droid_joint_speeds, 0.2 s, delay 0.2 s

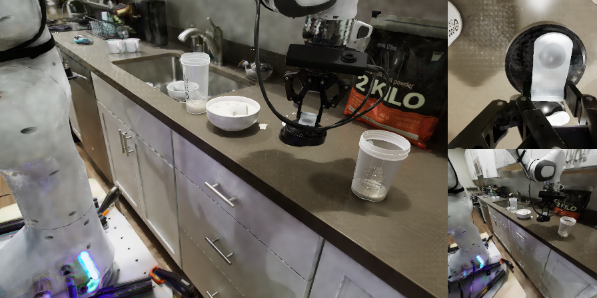R joints -18 -3 2 -129 9 130 -53, 515 -127 140, 9 9 -99, -54 84 3, 42. Camera -30 -484 416, 55 66 -51, 78 -63 2

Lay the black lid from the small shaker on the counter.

[0.01, 0.16, 0.01, -0.09, 0.03, 0.26, -0.04, 0.99]
